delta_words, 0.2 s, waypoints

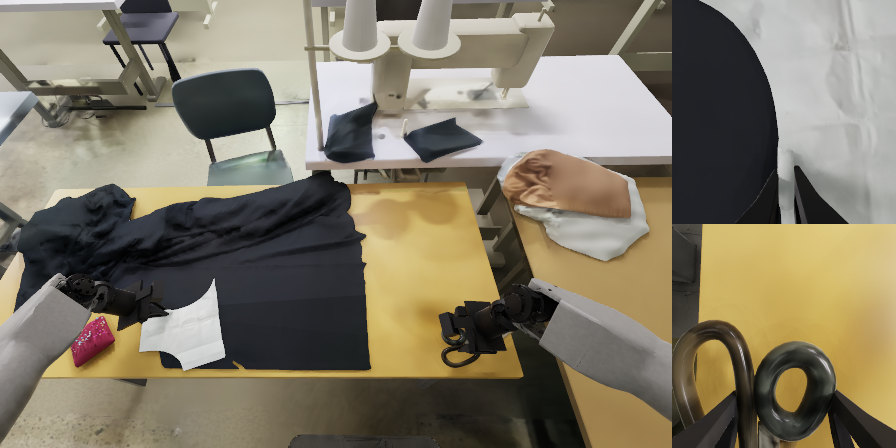R 262 778 204, -34 94 -3, -8 0 100, 53. L -459 813 280, 44 89 10, 22 1 -98, 9. Base. Head 0 58. Camera 834, -2 83 55, 100 3 0

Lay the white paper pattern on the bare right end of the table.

R right 0 close 41 L right 23 up 10 away 4 cw 1 close 9 B500500500
